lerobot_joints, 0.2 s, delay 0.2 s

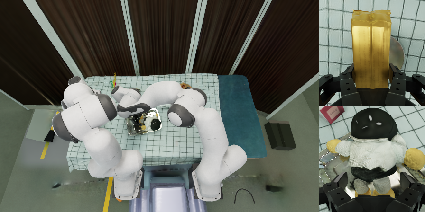R joints 30 43 26 -95 -23 102 136, 357 163 50, -20 -46 -86, -91 41 -1, 85. L joints 9 7 22 -140 -5 146 77, 411 505 114, 0 0 -100, -100 -6 0, 49. Camera -156 26 1208, 47 2 -88, 1 -100 -2
{"right_j1.pos": 30.4, "right_j2.pos": 42.9, "right_j3.pos": 25.5, "right_j4.pos": -95.1, "right_j5.pos": -23.3, "right_j6.pos": 102.2, "right_j7.pos": 135.8, "right_grip.pos": 100, "left_j1.pos": 9.4, "left_j2.pos": 6.5, "left_j3.pos": 21.9, "left_j4.pos": -140.2, "left_j5.pos": -4.8, "left_j6.pos": 145.9, "left_j7.pos": 76.8, "left_grip.pos": 58}

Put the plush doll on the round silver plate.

{"right_j1.pos": 30.3, "right_j2.pos": 43.0, "right_j3.pos": 25.7, "right_j4.pos": -95.5, "right_j5.pos": -23.3, "right_j6.pos": 102.7, "right_j7.pos": 135.8, "right_grip.pos": 100, "left_j1.pos": 9.4, "left_j2.pos": 6.5, "left_j3.pos": 21.9, "left_j4.pos": -140.2, "left_j5.pos": -4.8, "left_j6.pos": 145.9, "left_j7.pos": 76.8, "left_grip.pos": 58}
